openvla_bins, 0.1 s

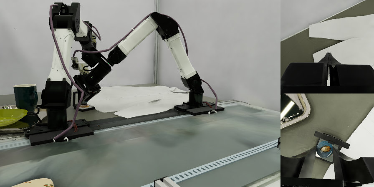R -257 25 1034, -70 57 43, 41 -17 90, 43. L -278 -183 1315, -2 25 97, 100 0 2, 0. Camera 273, 1 -98 -19

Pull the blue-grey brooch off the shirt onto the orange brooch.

128 128 128 128 128 128 88 128 128 128 128 128 128 0
